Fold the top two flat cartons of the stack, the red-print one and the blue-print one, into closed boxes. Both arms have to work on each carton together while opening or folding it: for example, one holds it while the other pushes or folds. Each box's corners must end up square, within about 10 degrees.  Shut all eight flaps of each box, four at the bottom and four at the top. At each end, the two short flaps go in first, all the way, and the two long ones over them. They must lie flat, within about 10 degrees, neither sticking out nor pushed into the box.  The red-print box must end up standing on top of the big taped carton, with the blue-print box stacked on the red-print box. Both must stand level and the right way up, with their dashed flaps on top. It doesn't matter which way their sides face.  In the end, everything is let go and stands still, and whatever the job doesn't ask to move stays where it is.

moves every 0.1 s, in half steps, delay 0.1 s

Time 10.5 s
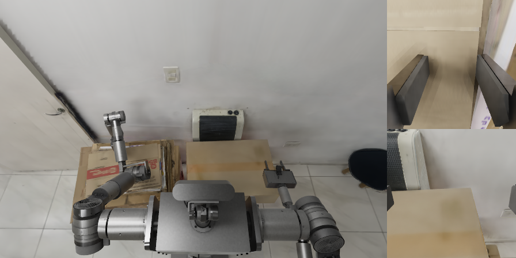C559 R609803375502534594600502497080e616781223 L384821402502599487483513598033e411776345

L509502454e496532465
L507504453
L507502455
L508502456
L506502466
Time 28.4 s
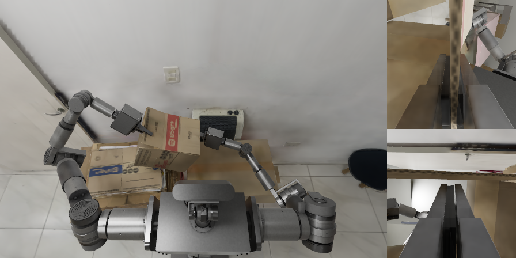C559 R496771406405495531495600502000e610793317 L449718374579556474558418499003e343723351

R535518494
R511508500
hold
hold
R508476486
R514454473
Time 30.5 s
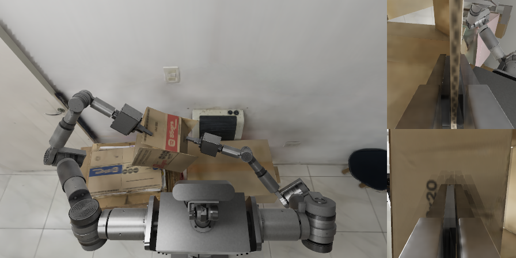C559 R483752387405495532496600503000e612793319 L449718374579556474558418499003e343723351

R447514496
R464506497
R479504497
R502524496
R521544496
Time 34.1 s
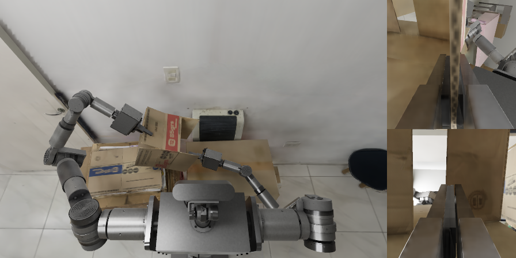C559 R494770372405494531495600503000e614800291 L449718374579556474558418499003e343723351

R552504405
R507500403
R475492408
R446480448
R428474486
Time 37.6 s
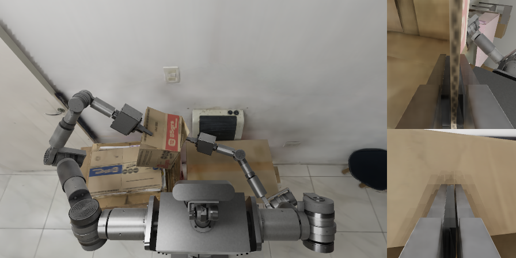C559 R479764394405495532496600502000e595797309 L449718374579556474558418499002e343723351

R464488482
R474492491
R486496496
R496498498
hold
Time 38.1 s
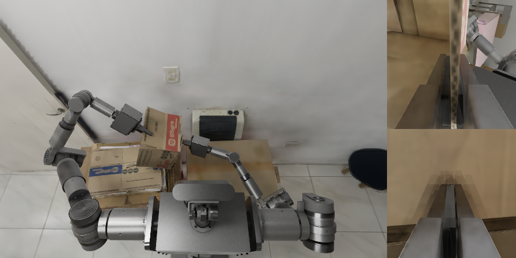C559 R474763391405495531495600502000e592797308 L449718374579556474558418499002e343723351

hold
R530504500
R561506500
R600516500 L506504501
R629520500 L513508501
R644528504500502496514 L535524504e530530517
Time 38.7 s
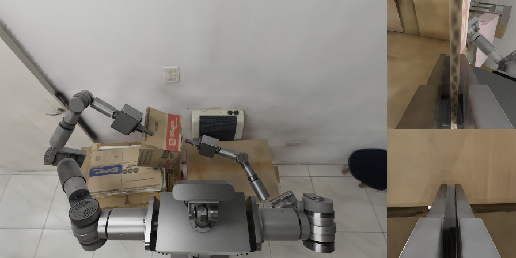C559 R492764391405494531495600502000e604798305 L450719375579555474557418499002e345725352

R649530504499502493506e593498466 L556538507e543542526
R647534508498498480504e606484492 L576548505
R646540509496496465507 L587556505500500500498
R647540514495494456518 L589560502
R651544518496492450515 L585562500500500500498
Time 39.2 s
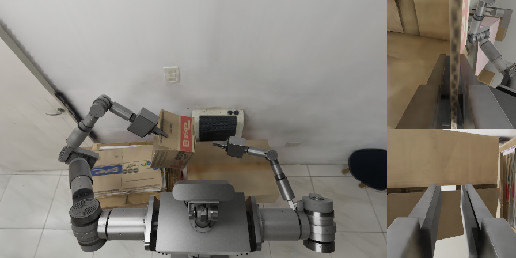C559 R529774390405517526517599498024e631792305 L469732378579556476558418499003e355734357

R651540520496492448519 L571572496
R649538519496492448516 L557582490e542562499
R649536519496492448520e571434542 L539594485e531570485
R648536516496492450516e557438540 L530600481499502502498
R640530520497494453518 L524604480
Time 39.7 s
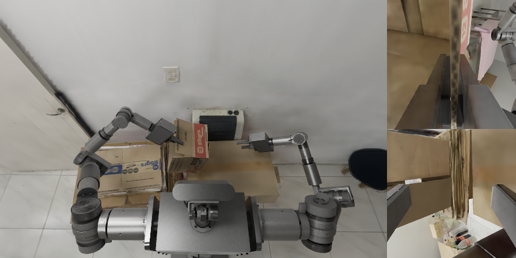C559 R567786393422560515561579497059e654775316 L483754377579557477558419499003e364748356

R639530517497492453514 L522606479
R607522514496494463511 L517598481
R580516511497496472508 L512592481
R541506507499498487500 L506578485
R511498505 L503566488
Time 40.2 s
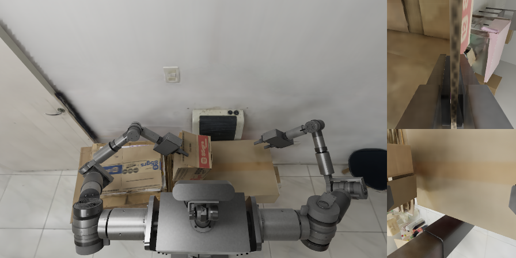C559 R592792396443582509582557498080e662765323 L487778373579557476558419498003e366761349

L501550492
L501538494e507524484
L499520497e507516490
Re493506501 L501504498
Re493506501
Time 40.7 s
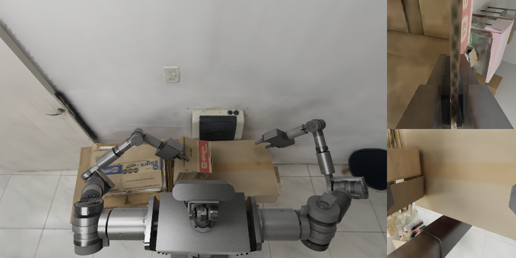C559 R593792396443582510582557498080e662764323 L487786372579557476558419499003e366767345

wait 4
L500502500
L500504500
L500506500
L500506500
L500504500
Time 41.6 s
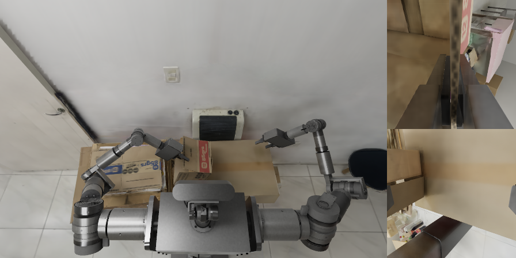C559 R593792396443582509582557498080e662765323 L487787372579557476558419499003e367767345

L500504500
L501504498
L501504498
L500506500
L500506500
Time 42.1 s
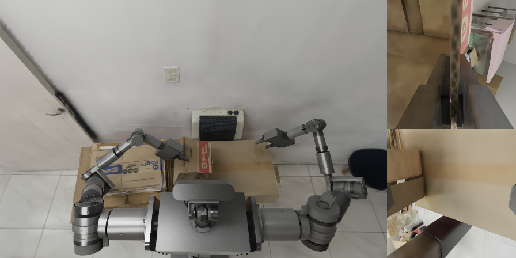C559 R593792396443582509582557498080e662765323 L487788372578557476558419498003e367767344

L500506500e494492504
Le494492504
L498504499
L498504499
L498506499
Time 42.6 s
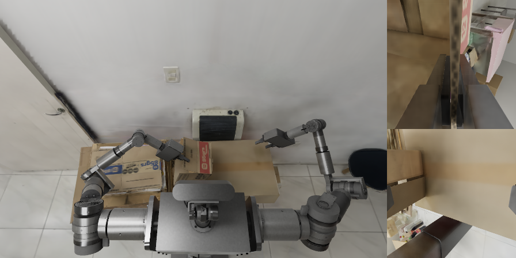C559 R593792396443582509582557498080e662765323 L488789371579557475558419498003e366767344

L500506500
L500506500
hold
L500504500
L500504500
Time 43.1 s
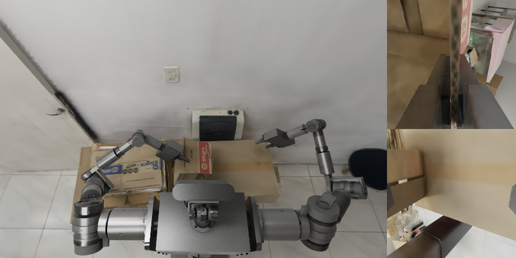C559 R593792396443582509582557498080e662765323 L488789371579556476558418499002e366767344

L500500500
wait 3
L509500500
L520500500
L536502498
L546502498
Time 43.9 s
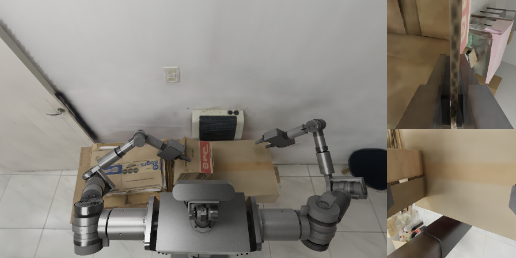C559 R593792396443582509582557498080e662765323 L492789372579556476558418499002e370768345

L556504496
L563504495
L572508494e575530502
L576512496e583536495
L584516493499502493499
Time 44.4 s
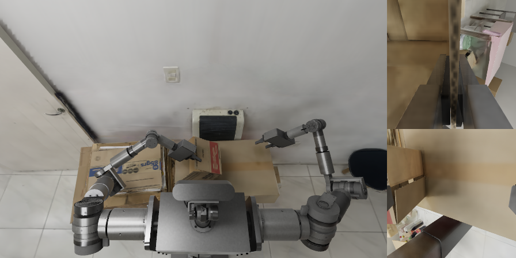C559 R593792396443582509582557498080e662765323 L509791372579556476558418499002e384772347

L582520492499500493499
L579526493499500493499
L577530494499502493499e580532476
L574536495498500495499e581532470
L578536492497500492499
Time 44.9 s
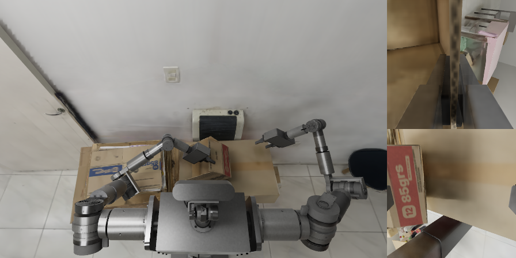C559 R593792396443582509582557498080e662765323 L528801371582553476554416498002e403779344

L571544492499500493498
L566550494
L555556494
L550562496
L532566497498500505498
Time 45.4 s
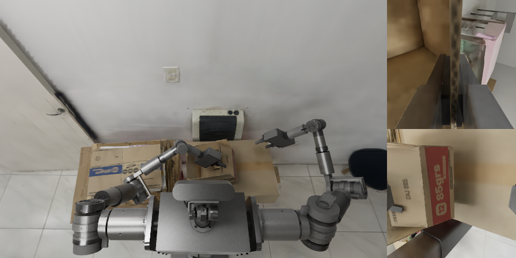C559 R593792396443582509582557498080e662765323 L544815371583550476551414499002e416781340

L517568496498500510498
L503560499500500511498
L492554499500502509498
L492538499499500506498
L496522498
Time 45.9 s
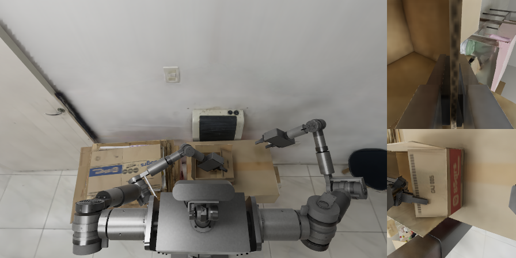C559 R593792396443582509582557498080e662765323 L544831371578557476559419499002e422781340

L498510499
hold
hold
hold
L500500500499500502514
L500500500499500502508
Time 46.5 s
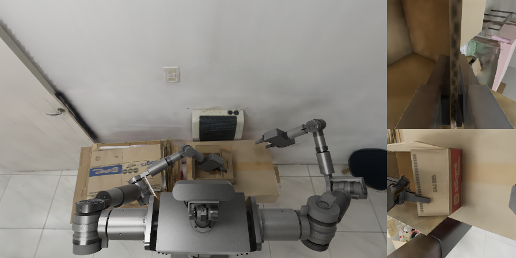C559 R593792396443582509582557498080e661765323 L544832371579557476559419499010e422781340

R494504499 L491494500501500503510
R486506496 L485488500501500507508
R464518488500500500485 L470472500500500515505
R442530483500498500485 L454462502500502520500
R424542473500498500478 L443442506504500517496
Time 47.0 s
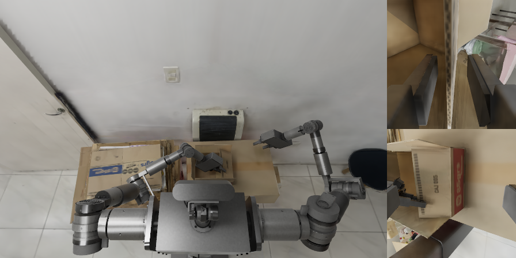C559 R586795395443582510582557498068e659768323 L538827370572564475567425500022e418780341

R412546471500498500481 L437424510505498513500e466498507
R409548469497496501476 L422428523511494514491e460506498
R408548471497498501480 L414438532513486515492
R409548469500498500476 L397460540519482517493
R407548468500496500481e442542492 L383476547522480520495e441512485
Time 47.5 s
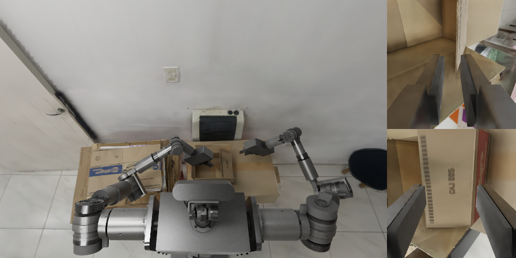C559 R563808388444582510582557499023e649776322 L516811377563577489577436500006e405780343

R412552472499498502484e440542491 L379492532515486515495e441520470
R413554475499498502489 L381502518509492508500
R426566481497498501492 L396528509505496504500
R438572488497498501495 L411550505
R445568491 L459568499e475524457
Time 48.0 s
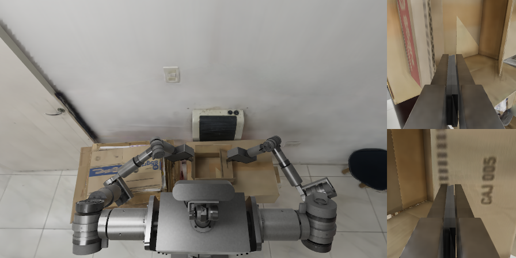C559 R543824384443582509582557499000e637785320 L488815382557582500582443499000e391783337

R449562493 L501580498e512528462
R461550494 L546552494
R474540495 L570522495
R486526496e481512488 L586510498
R493516495e488510488 L590512500
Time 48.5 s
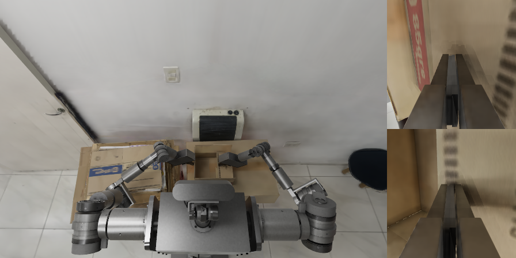C559 R535837383443582508582557500000e630789318 L498827382557582500582443500000e396787332

R496500500 L584522497e585510491
R498488504 L578530497e581510485
R504456517 L563534495
R507428525 L545536496
R508404541 L527528499
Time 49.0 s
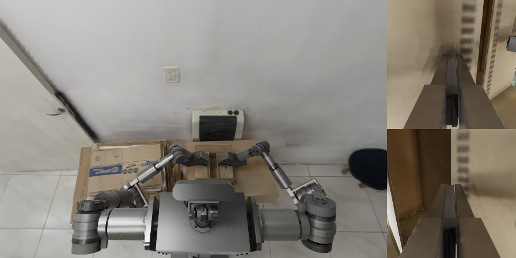C559 R535830385443582507582557499000e628787322 L516835382557582501582443500000e412788332

R510392548 L513520499
R508410571 L504510500
R505434589
R502462606
R499484617e450462563
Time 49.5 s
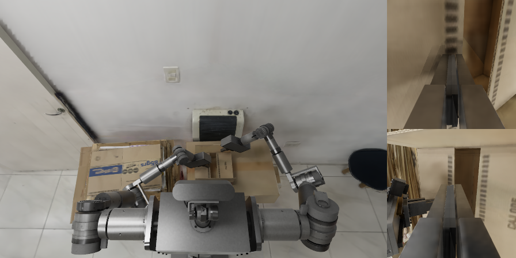C559 R538811404443582507582557499000e624778337 L518837382557582500582443500000e414788331

R500492596e451470548
R494494569
R495496537
R496496509
hold
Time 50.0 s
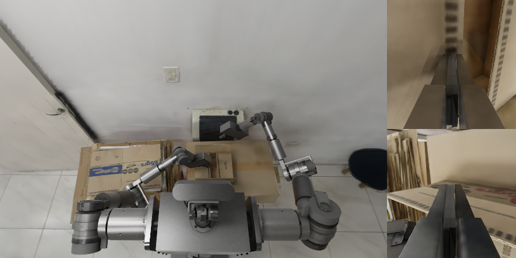C559 R537810419443582508582557499000e617772346 L518837382557582500582443500000e414788331

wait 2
L498474490
L495446481
R503518499 L493416471
R506534496 L492394459
R510554482 L493404442
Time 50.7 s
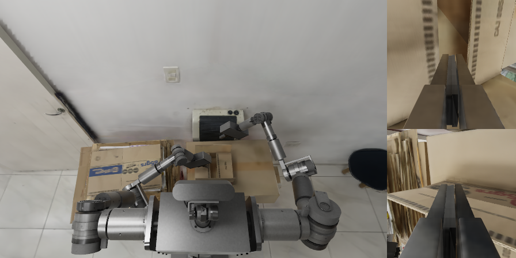C559 R537812419443582508582557500000e617773344 L516821375557582500582443501000e414789329

R511572470 L496422429e516516472
R504550445e508546447 L499454402e521530442
R498522425e510546441 L504480380
R492518418 L501504393
R494524414 L497520416
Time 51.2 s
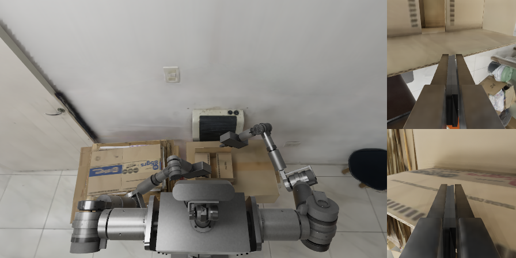C559 R537823405443582508582557500000e619782333 L516810351558582501582442499000e416794319

R497538422 L492548457e501528422
R498550429 L489572491e496526424
R501552444 L494560524
R501548457 L498538549
R501538472 L503518578
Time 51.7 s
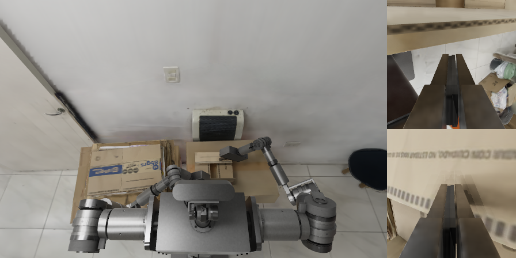C559 R537833389443582508582557500000e623789320 L514823351557582500582443500000e415798310

R501526483 L507508588e521480546
R503512493 L508520586e518480543
R503502497 L508534578
R516474503 L500540561
R530450507 L498540549
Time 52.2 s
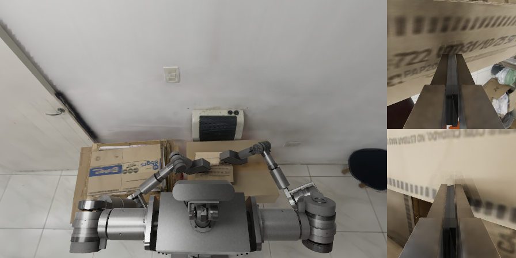C559 R538835386443582507582557499000e626790318 L515831371557582500582443500000e416794320

R552426516502502501514 L497534531
R568410519502502501507 L498524519e484492521
R583420519503500499511 L499514508e480492520
R592432520503502499512e541476511 L493506506
R596440520501502498521e541476507 L490480502500500500514
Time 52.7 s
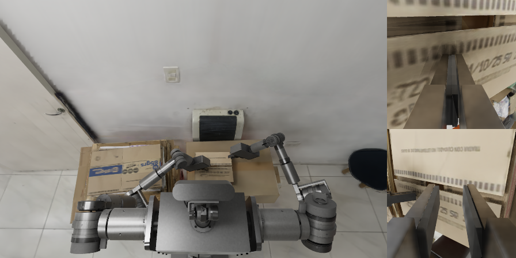C559 R556815390443582508582557499020e636784321 L516836376557582500582443500000e414792324

R594444519500502500517 L484458502500500500507
R599446519500502500522 L471424507502500501507
R599446517501502498518 L459400508500500500508
R597446518503504499522 L449398526503500499518
R594448519503504499517 L439404541503500499515
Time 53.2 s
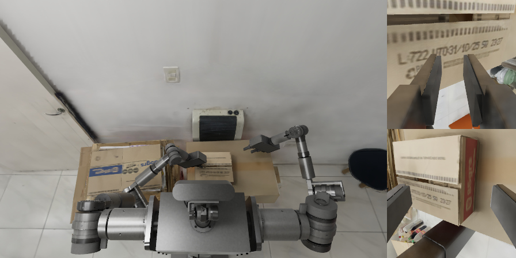C559 R580800394443582508582557499067e647777323 L507817377557582499582443500026e410788330

R576460516500502500513 L435416550503498499521e456464555
R558468512500502500509 L432424555503498499517e457462553
R530482507 L442442547502500501513
R510496502 L457454538502498501509
L478476521
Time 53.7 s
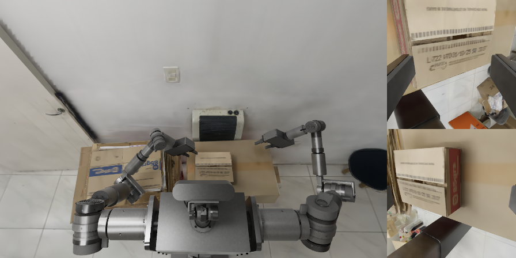C559 R593793396443582509582557498080e653772324 L492799388557582500582443501056e403782340

L494492508
hold
hold
L485500513501496503500e498500499
L446500544500480509500e497502497
L389500578500458515500e494504493
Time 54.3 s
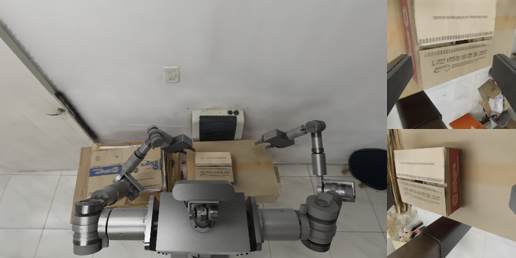C559 R593793396443582509582557498080e653772324 L486798393554584504584446506056e402780342

L336498596496440520500e492504492
L288498591491424525500e493504491
L251498566487410525500e494506489
L235502522480402522500e493506486
L243506469472398518500e495506487
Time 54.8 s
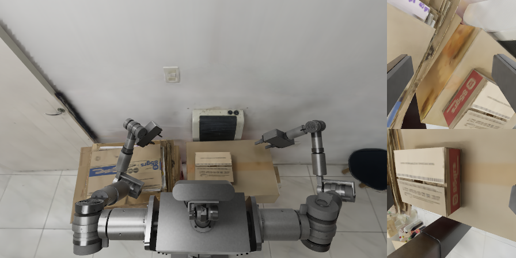C559 R593793396443582509582557498080e653772324 L426799411520596522565470570056e400782339

L271508429469400515500e499506487
L317508400470410509500e501506487
L365508393473422506500e501506487
L412506407477440503500e500504491
L455502443487466501500e500502496
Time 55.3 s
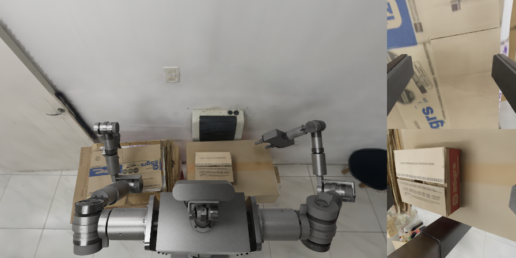C559 R593793396443582509582557498080e653772324 L381801386500600501495499600056e399783336

L485500480496488498500e501500498
hold
hold
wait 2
L507510518497500501495
L513522536496500500495
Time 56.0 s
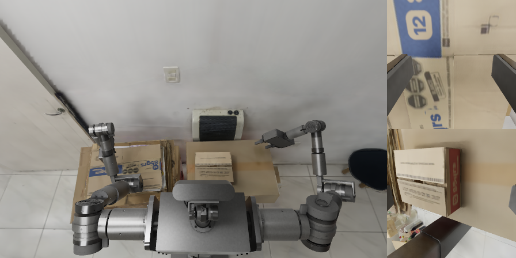C559 R593793396443582509582557498080e653772324 L379802385500600499489501599053e400782337

L522534555490500498489
L528544571487500499491
L530546572487502499489
L528548571487502499491
L518546554490500498494
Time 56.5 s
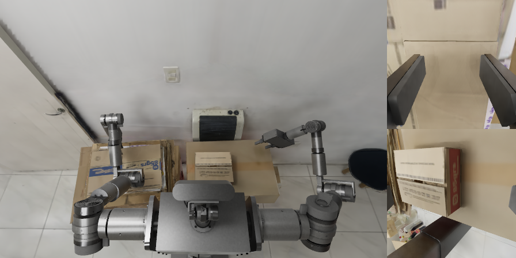C559 R593793396443582509582557498080e653772324 L385814403501599489489511599036e402778343

L509542539494500499500
L503532523
L500524511
L500512504
hold
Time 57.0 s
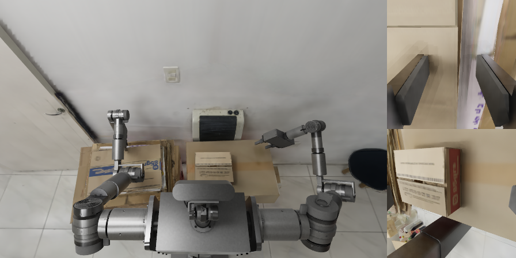C559 R593793396443582509582557498080e653772324 L387821409502599486490514599033e402774347

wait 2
L500502500
L500504500
L500506500
L500506500
L500504500
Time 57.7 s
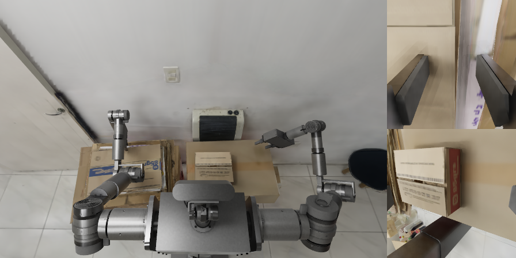C559 R593793396443582509582557498080e653772324 L387822409502599487490513599033e402774347

L500504500
L500506500
L498506499
L498506499
L500500500
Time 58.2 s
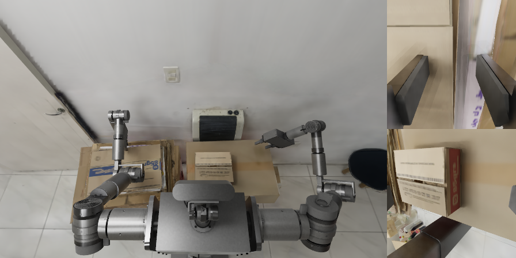C559 R593793396443582509582557498080e653772324 L387822410502599487490513599033e402775347

L500500500
L500500500
L500498500
L500496500
hold
L501500494
L501500487
L503500477
L503500469
L504502460
L506504457
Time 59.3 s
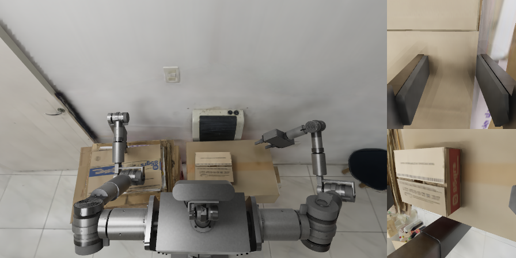C559 R593793396443582509582557498080e653772324 L387821403501599487489513599033e403778343

L506504452
L506502452
L507504453
L506504457
L504504465e493520471
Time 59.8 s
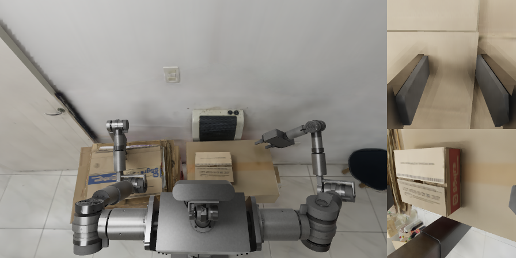C559 R593793396443582509582557498080e653772324 L389822391501599487489513599033e405784335

L505502474e490516478
L500502485
L500502496
hold
hold
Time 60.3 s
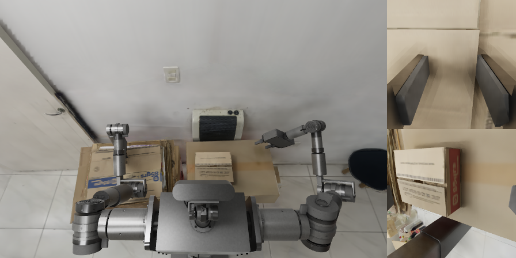C559 R593793396443582509582557498080e653772324 L390822388502599487489513599033e404787331

L498488510509500500500
L497476523519502502500
L497470547536502503504
L497470566550504505500
L494476583561506505500
L495482592568506504500
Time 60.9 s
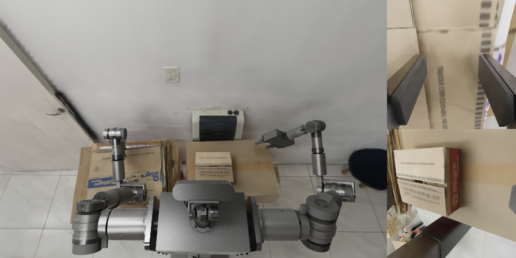C559 R593793396443582509582557498080e653772324 L388814404499596526492474596036e404791323

L494488585568508504500
L491492575566512503500
L478494534555526498500e443530381
L465494496545540496500e401516378
L449490458540548493500
